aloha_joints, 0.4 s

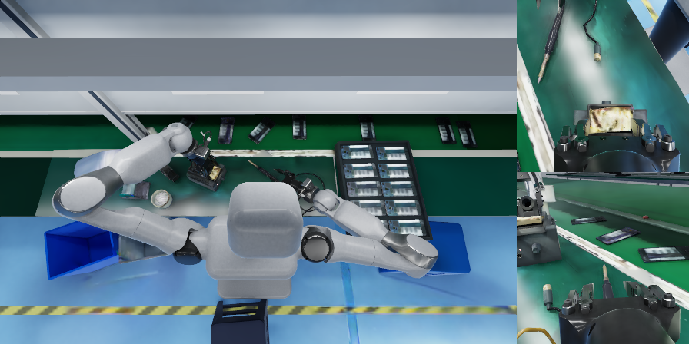R joints -129 10 61 140 55 -5 -4, 335 -90 74, 56 72 -42, 79 -62 0, 45. L joints 85 44 -50 -117 -55 2 61, 325 180 125, -13 -28 -95, -91 42 0, 57. Camera -36 -21 1188, 32 0 -95, -1 -100 0
[1.483, 0.773, -0.881, -2.044, -0.955, 0.038, 1.061, 0.65, -2.258, 0.176, 1.071, 2.440, 0.958, -0.081, -0.065, 0.51]

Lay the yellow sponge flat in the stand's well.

[1.509, 0.772, -0.881, -2.045, -0.944, 0.026, 1.041, 0.60, -2.258, 0.176, 1.071, 2.440, 0.958, -0.081, -0.065, 0.51]
